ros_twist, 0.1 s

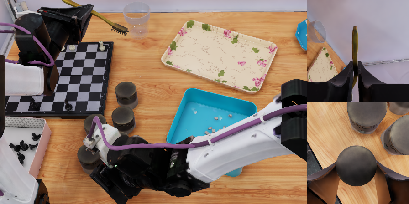R 113 149 35, 38 68 -63, 87 -48 1, 56. L 461 240 233, 98 -19 3, -6 -15 99, 7. Camera -245 9 765, 62 8 -78, 6 -100 -5

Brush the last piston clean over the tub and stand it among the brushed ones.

right_twist: {linear: {x: -0.003, y: 0.016, z: 0.010}, angular: {x: 0.10, y: 0.01, z: -0.03}}
right_gripper: {position: 0.040}
left_twist: {linear: {x: 0.000, y: 0.000, z: 0.000}, angular: {x: 0.00, y: 0.00, z: 0.00}}
left_gripper: {position: 0.000}
